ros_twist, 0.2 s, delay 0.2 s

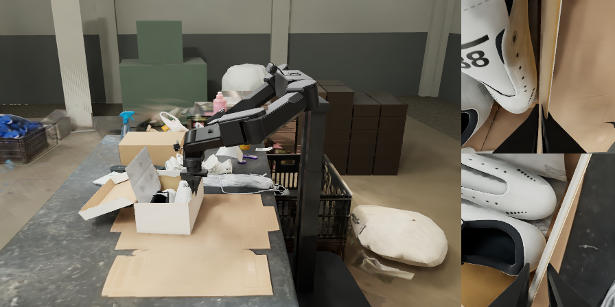R 483 180 120, 36 30 -88, 15 -95 -26, 18. L 465 382 114, 1 17 -99, -98 19 2, 3. Camera 484 1844 811, -10 -93 -34, -99 11 0

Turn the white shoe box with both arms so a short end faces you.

right_twist: {linear: {x: 0.006, y: 0.001, z: 0.004}, angular: {x: -0.04, y: -0.02, z: 0.07}}
right_gripper: {position: 0.014}
left_twist: {linear: {x: -0.014, y: 0.001, z: 0.004}, angular: {x: -0.09, y: 0.00, z: 0.06}}
left_gripper: {position: 0.000}
